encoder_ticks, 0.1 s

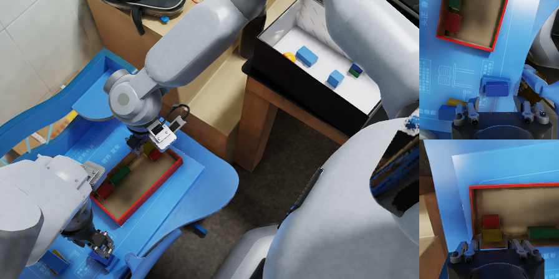R joints -149 -73 89 87 -11 9 -60, 486 -44 -20, 11 -2 -99, 12 99 0, 40. L joints -63 -78 136 -102 -87 30 25, 402 224 34, -9 17 -98, -98 -18 6, 62. Camera 126 184 912, 24 -33 -91, -81 -58 0
352,1222,3056,3033,1925,2156,1364,40,1332,1157,3597,885,1062,2391,2328,62

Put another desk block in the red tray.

368,1230,3062,3046,1936,2160,1352,39,1332,1157,3597,885,1062,2391,2328,61
